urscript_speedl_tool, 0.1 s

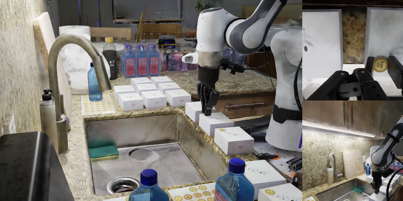R 194 399 1068, 1 100 0, 26 0 -97, 18. Camera 459, 0 32 95, 100 0 0

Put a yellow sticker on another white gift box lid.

speedl(in_tool([-0.003, 0.000, 0.008, 0.00, 0.00, 0.00]), a=5)
rq_move(231)
